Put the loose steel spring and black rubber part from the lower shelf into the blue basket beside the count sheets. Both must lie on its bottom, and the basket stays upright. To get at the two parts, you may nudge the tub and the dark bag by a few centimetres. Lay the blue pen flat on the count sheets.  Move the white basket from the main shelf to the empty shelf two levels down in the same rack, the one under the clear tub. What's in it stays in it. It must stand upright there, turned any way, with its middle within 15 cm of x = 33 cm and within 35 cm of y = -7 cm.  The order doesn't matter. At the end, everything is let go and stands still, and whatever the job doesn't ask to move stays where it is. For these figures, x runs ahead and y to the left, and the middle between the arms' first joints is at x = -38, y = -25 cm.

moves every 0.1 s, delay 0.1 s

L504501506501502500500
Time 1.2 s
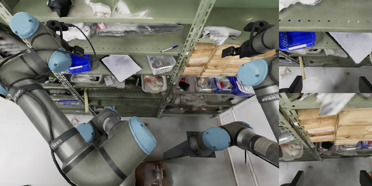C562 R618633379499588547600503496088 L412635383501588548600500499088

L517504520503509501500
L539508539506518502500
L564513554509526502500
L588516558511531502500
L608520551512534501500
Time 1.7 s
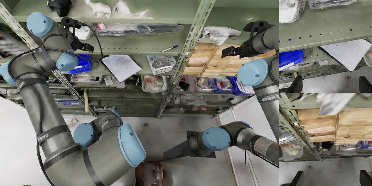C562 R618633379499588547600503496088 L427638397510584554597504476088

L619521536512534500500
L617520520511531498500
L599516507509525498500
L566511500506516499500
L530506498502507500500
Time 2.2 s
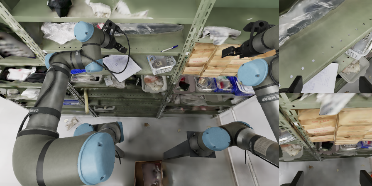C562 R618633379499588547600503496088 L475646411537574557576511436088

L507502499
hold
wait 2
L502500503501500499500
L510501508502501498500
L521503515503501496500
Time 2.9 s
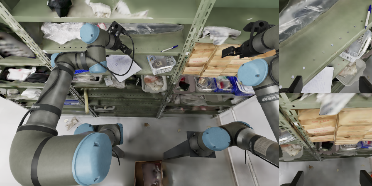C562 R618633379499588547600503496088 L480647411539573556573512433088

L534507520504502495500
L544508524505503493500
L555510524506505491500
L562513521506505490500
L568515515506506489500
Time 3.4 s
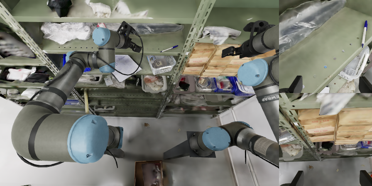C562 R618633379499588547600503496088 L498650421549564560572510431088

L570517508505506489500
L570519502504507488500
L567520496503506489500
L560519491503506489500
L551516488502505491500
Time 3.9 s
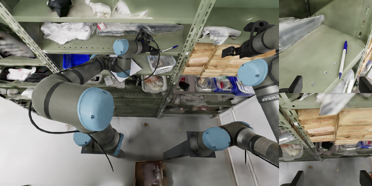C562 R618633379499588547600503496088 L528658424564549559566504425088

L538513488502505493500
L524509491501503496500
L511503496
L503502499
hold
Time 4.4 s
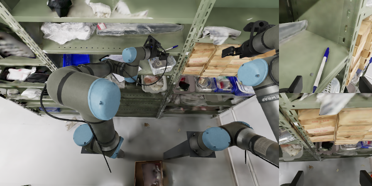C562 R618633379499588547600503496088 L542662421571542556562500422088

hold
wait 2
L504501504500502500460
L507503509499504500460
L508503511500505500460
L508503511500505500467
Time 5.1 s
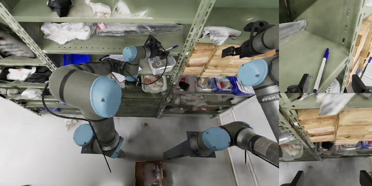C562 R618633379499588547600503496088 L543663423573543554560500420062

L509503511500505500483
L508503511500505500489
L508504510500505500500
L507503510500505500500
L508503510500505500500
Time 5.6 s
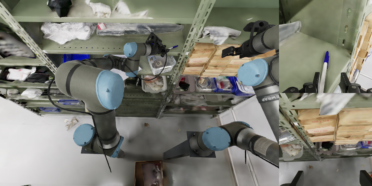C562 R618633379499588547600503496088 L547664427577542548553500415036

L505502507
L505502506500502500500
L505502506500502500500
L506503507500503500500
L505503506500503500500
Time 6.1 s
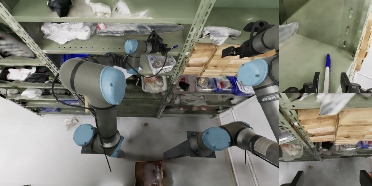C562 R618633379499588547600503496088 L549665431579542545549500413036

L504502506499503500500
L504502505
L504503504
L503504503500501500500
L504503502
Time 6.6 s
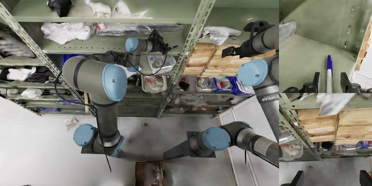C562 R618633379499588547600503496088 L551667433580543542546499411036

L503502502
L503502502
L503502502
L502501501
L502501501
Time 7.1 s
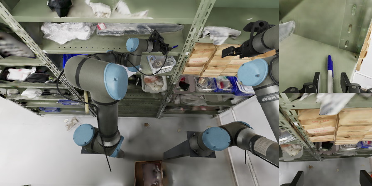C562 R618633379499588547600503496088 L552668434581543541546499411036

L501501501
L502502501
L502502501
L502502501
L502502501
L502502501
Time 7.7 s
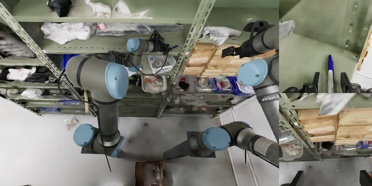C562 R618633379499588547600503496088 L553669435581543541546499411036

L502502501
L502502500
L502502500
L502502500
L502501501
